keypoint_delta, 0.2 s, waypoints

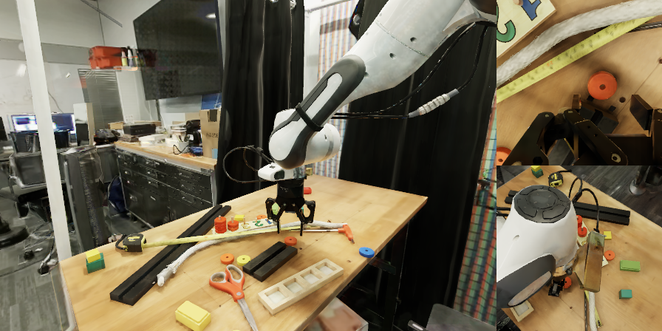R 107 364 661, -1 100 -1, 96 0 -28, 57. Camera 406, -1 24 97, 100 4 0

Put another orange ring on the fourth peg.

R501508503505500500498499505
